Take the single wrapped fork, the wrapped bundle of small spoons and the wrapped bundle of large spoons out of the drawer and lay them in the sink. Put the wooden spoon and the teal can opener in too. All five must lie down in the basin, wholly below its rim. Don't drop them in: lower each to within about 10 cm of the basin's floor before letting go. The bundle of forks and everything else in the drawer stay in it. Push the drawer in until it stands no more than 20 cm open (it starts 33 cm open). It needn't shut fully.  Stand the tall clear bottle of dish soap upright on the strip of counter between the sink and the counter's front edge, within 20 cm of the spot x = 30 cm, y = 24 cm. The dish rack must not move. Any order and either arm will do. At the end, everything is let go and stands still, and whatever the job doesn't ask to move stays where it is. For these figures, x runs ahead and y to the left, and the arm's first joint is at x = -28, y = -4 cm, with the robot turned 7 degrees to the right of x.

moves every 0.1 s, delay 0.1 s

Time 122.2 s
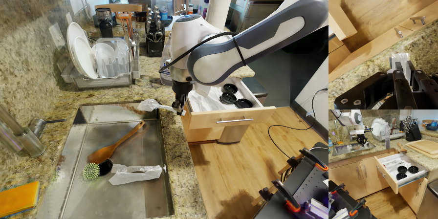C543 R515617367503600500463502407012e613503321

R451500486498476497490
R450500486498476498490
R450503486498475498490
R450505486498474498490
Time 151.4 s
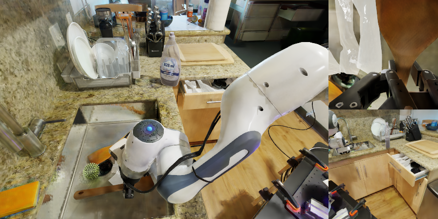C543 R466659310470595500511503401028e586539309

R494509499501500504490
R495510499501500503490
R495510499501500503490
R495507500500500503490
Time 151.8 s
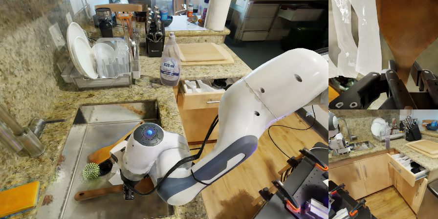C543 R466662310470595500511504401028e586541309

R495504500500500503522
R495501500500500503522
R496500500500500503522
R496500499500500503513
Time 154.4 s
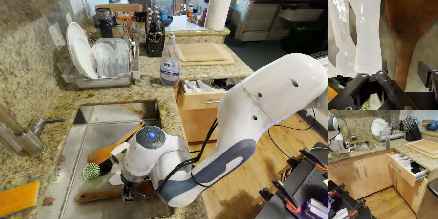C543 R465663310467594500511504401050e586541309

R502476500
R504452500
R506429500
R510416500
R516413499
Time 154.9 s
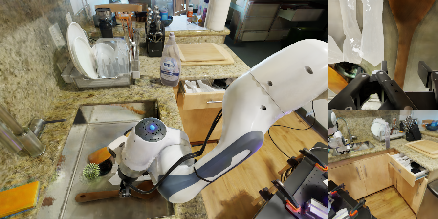C543 R463648311464593502510506401050e588532308

R520415497499500496500
R528423488498501497500
R533430480497502497500
R540451470496505499510
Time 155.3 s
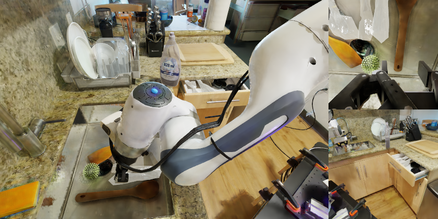C543 R465622311463593503509507401050e596516307

R544468464495508501510
R546485461495510502514
R544495459496511504505
R541499459497511505510
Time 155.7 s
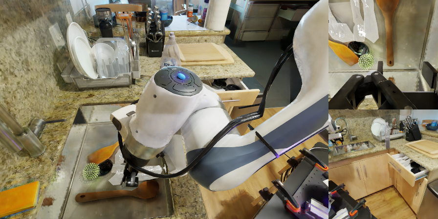C543 R476615301462592503500503400066e604503302

R539499460498510505506
R536497460498510505512
R533495460498510505507
R530495459498510506511
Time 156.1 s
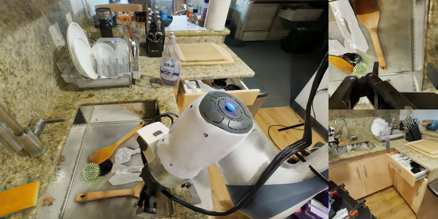C543 R487616289458591506488501401078e610497294

R528495457499509506505
R526496456499511507500
R523497454500512507500
R521497453500513508500
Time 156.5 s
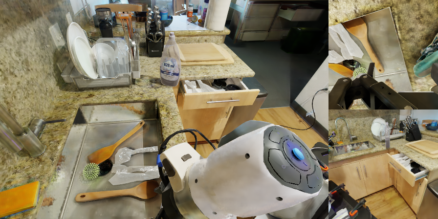C543 R496615277454588511476499403083e615492285

R518497452500513508500
R510497465500508506500
R507498469500508505500
R505498475501507504500
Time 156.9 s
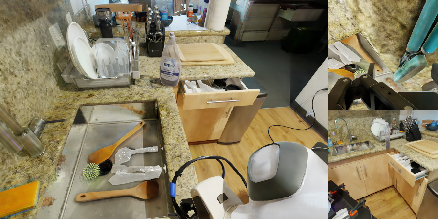C543 R502615263449585515464495407083e619491275

R504499476502507504500
R502499482503505503500
R501498483504505503500
R500498486504504502500
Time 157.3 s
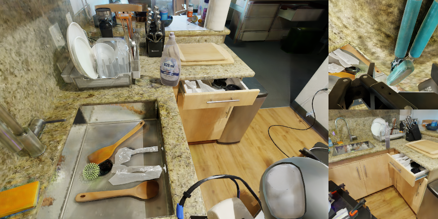C543 R504616258447583518458493409083e620490272

R499497486504504502500
R498497487504503502500
R497496488504502502500
R496496489504502502500
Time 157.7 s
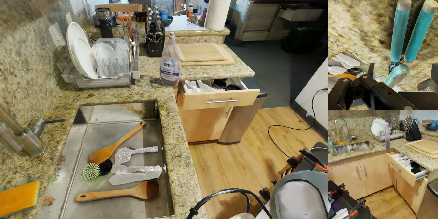C543 R506616255447583519455492411083e621490270

R495496489504502502500
R495496489504502502500
R494496491504501502500
R493496494504500502500
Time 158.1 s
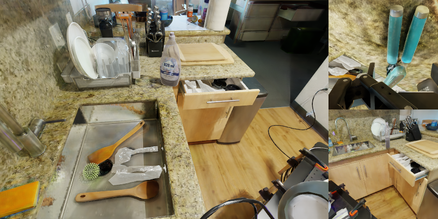C543 R507616252447582521453492412083e622490269

R492496496504499502500
R491496497504499501500
R491496497504499501500
R492497496504499501500
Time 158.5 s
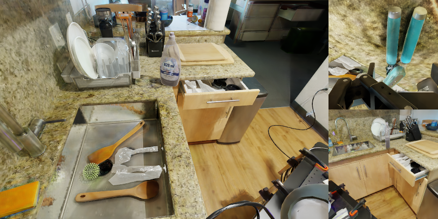C543 R507616252446582521452492413083e622490268

R492497496504499501500
R494499496503499500500
R495501498
R497503499
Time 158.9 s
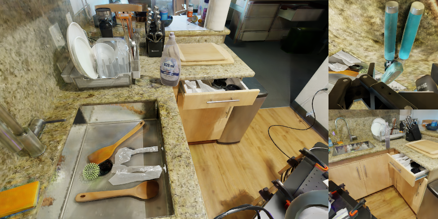C543 R506614251445580524452493412083e622490268

R498505500
R499505500
R499504500
R499502500
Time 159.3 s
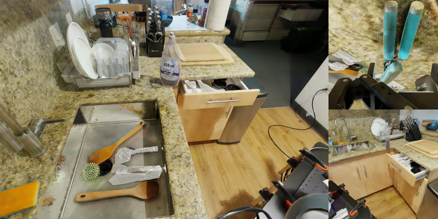C543 R505615251446580524453495412083e622490268

hold
hold
hold
hold
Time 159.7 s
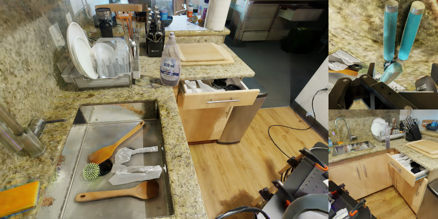C543 R505615251446581524453495412083e621491267

hold
hold
R496511502500498500500
R490522505500496500500
R485531507500495500500
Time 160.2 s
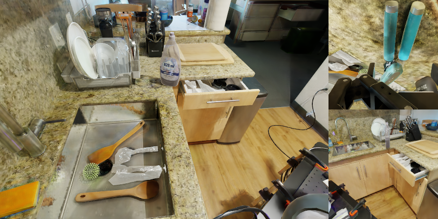C543 R504617252446581524454496411083e619493267

R480537508499494501500
R478534507499495502500
R478530505498497502500
R481523502498499502500
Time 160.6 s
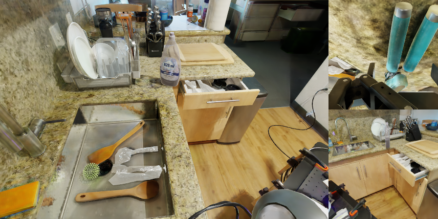C543 R501626255446581522457497410083e614497265

R484516500498499502500
R489509498498500502460
R493505498498500503460
R495502498498500502460
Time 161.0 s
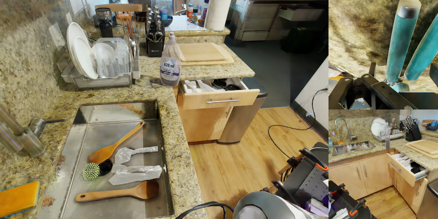C543 R497630255446581522458497409069e610501264

R497501498498500502460
R498500498498500502460
R499501499498500502460
R499501499498500502460
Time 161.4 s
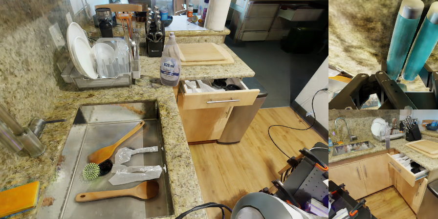C543 R497630255445581522458496409051e609501264

R499501499498500501460
hold
hold
hold
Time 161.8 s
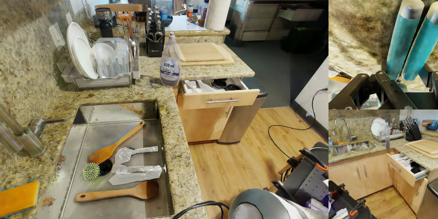C543 R497630255445581520458494409051e609501264

hold
R500485499
R500469499
R501470499
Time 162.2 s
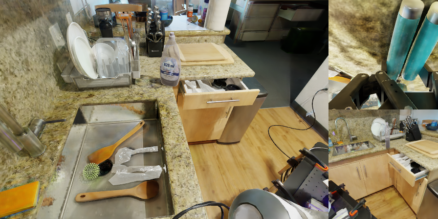C543 R496629255445581520458494410051e610501263

R501471500
R503476504
R505481506
R506484507
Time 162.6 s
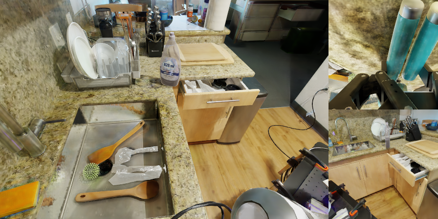C543 R495626253443580519458492410051e611500264

R506485506
R506485505
R506487504
R505491502
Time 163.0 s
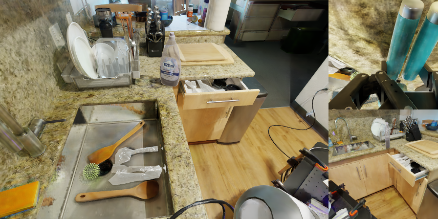C543 R496623255445581520457493410051e612498266

R503496501
hold
R499503500
R498503499
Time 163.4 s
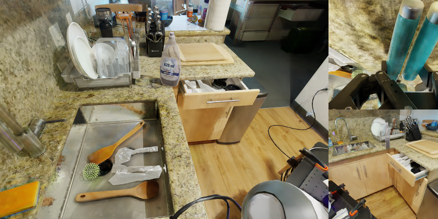C543 R497621255445581520458494409051e613496267

R497503499
R497502499
R497502499
R497502499
R497502499
R497502499
R497502499
R496502499
R496501499
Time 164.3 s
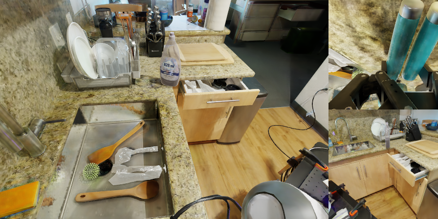C543 R498622255445581520458494409051e613497267

R497500499
R498500499
hold
hold
